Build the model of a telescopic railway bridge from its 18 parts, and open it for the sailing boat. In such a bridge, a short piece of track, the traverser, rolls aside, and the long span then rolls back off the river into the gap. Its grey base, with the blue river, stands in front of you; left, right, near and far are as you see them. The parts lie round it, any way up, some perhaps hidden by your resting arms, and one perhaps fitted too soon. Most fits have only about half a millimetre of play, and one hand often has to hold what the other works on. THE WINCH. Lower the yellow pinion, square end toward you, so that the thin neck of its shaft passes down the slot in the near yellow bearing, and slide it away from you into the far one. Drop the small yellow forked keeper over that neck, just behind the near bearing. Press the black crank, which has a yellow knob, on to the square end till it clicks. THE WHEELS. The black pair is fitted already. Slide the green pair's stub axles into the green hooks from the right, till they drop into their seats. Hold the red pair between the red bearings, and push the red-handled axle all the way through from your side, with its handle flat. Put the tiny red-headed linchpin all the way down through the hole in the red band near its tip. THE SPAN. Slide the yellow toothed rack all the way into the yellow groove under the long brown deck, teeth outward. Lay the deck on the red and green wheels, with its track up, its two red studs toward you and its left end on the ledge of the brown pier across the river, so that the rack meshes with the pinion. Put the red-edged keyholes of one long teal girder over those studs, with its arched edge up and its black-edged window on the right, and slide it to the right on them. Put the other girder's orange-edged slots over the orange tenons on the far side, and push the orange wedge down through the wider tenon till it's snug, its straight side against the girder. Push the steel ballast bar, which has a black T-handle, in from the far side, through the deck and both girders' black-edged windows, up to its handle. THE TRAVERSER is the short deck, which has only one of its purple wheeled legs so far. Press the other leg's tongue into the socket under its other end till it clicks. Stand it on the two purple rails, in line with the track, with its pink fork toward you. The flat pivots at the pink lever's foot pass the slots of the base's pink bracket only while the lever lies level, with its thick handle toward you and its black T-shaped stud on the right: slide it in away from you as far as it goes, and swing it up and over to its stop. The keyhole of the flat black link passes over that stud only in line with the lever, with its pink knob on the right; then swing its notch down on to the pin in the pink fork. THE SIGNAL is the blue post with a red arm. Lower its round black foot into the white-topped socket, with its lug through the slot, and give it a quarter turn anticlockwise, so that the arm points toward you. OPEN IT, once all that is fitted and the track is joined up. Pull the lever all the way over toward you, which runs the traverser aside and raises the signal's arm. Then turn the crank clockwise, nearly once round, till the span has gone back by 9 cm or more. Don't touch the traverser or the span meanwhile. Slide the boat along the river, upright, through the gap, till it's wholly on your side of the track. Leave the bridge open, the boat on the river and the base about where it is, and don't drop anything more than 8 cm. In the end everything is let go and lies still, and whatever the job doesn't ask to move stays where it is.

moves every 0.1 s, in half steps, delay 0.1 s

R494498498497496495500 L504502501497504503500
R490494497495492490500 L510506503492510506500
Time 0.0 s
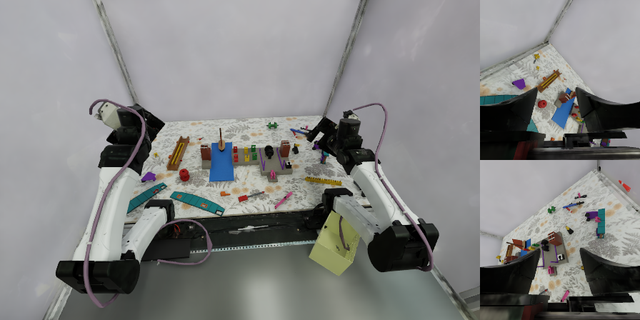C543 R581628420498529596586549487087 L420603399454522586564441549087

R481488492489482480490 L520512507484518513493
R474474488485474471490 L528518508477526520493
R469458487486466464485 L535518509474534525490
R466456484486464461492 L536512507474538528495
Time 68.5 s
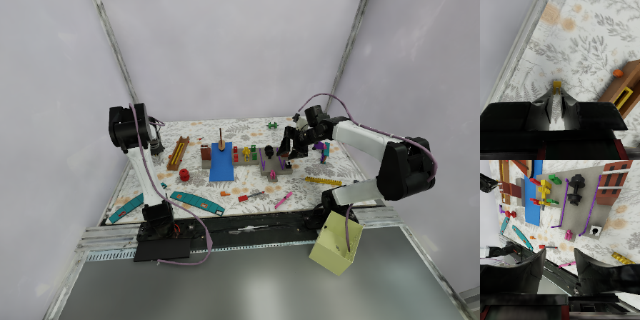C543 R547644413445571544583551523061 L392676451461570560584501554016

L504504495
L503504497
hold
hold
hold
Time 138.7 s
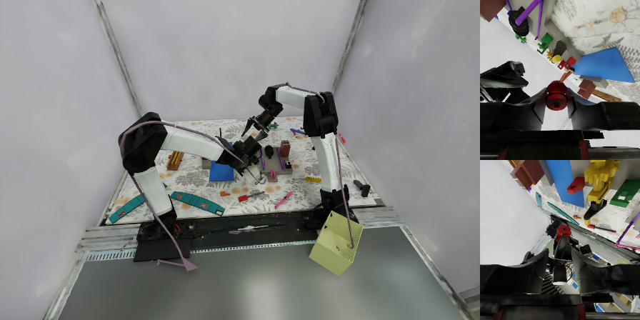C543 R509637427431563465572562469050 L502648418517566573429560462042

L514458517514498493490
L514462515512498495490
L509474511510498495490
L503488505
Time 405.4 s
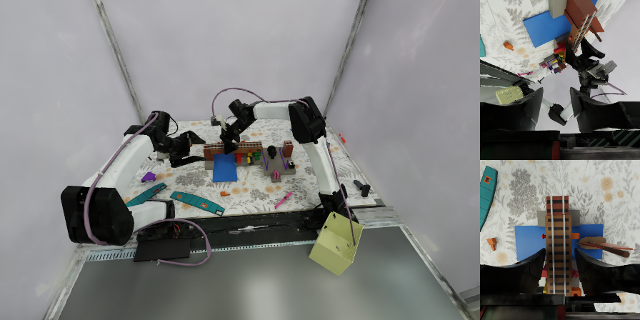C543 R483659440429570496493499600064 L467629400548571551487449585062

R503494497
R504494495
R504494495
R504496495
R503492497
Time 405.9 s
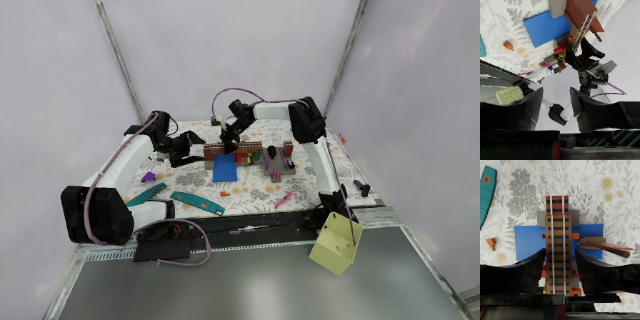C543 R483660440429570495493500600064 L467629400548571551487449585062

R501490498
R500488500
R500488500
R500488500
R500488500
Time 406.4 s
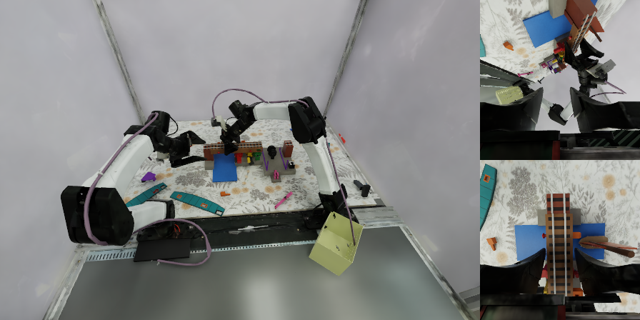C543 R483660439429570495494500600064 L467629400548571551487449585062

R500492500
hold
hold
hold
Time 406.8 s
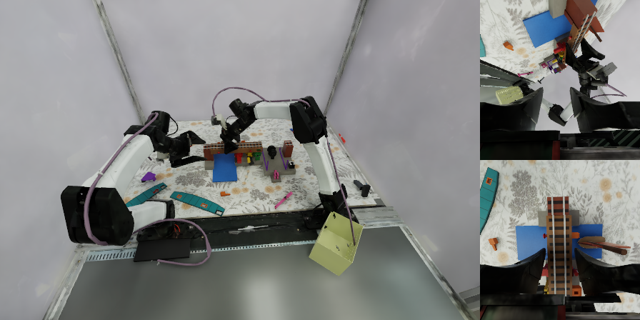C543 R483658440429570496494499600064 L467629400548571551487449585062

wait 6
R500494500 L490504502497498503500
R501486498 L483508504498498506500
R500468497498498499500 L462522510494494513500
R500450497 L443532514492492522500
R500438497 L425542517489492528506
R498436499 L416544515487494531506
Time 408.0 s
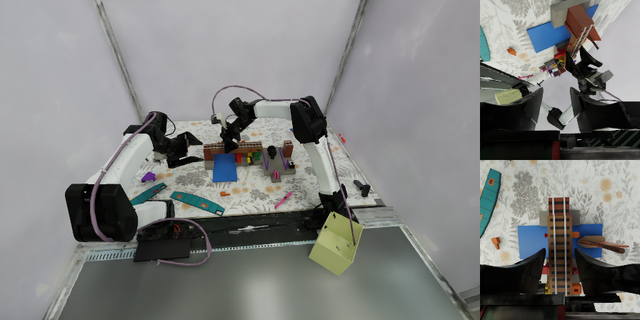C543 R483654440429570496494499600064 L461633401541576550485451586063

R502446494 L416538515488496532505
R510450495 L415534514487500534505
R514450499 L415528514488504532505
R519454503500500497500 L409530514485504532500
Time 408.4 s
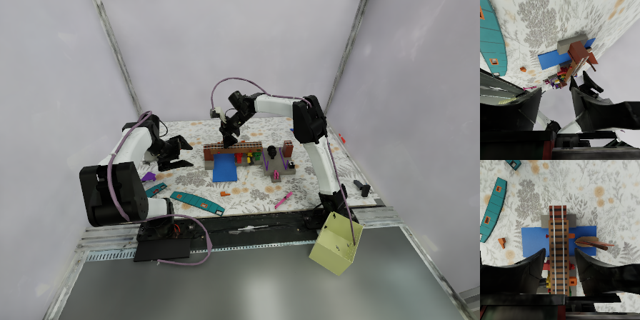C543 R483649440429570496494500600064 L449641404529585543486459590071

R519458503 L427524508488506526500
R529464509503500497500 L427524506488508526505
R544470517505500494500 L422522505486512525505
R556470524507502492500 L408528508482510527500
